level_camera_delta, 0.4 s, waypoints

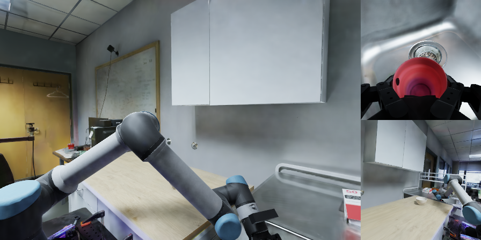R 286 490 496, 22 71 -67, -95 -1 -32, 67. Camera 579, 0 5 100, 100 0 0

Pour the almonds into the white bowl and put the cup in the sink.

R500505500500500500460
